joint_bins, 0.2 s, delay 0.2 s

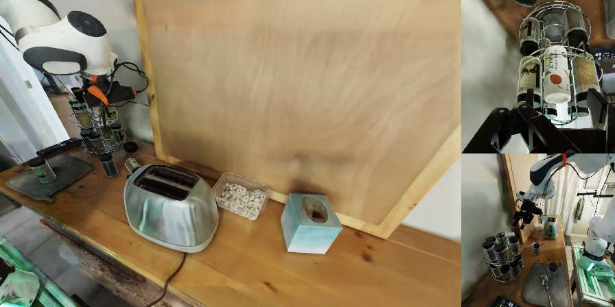R joints 2 -17 5 -136 50 128 -93, 498 181 260, 23 62 -75, -95 32 -2, 65. Camera 107 -561 542, 74 34 -58, 46 -89 7

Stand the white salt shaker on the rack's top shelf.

127 127 129 128 128 128 129 190
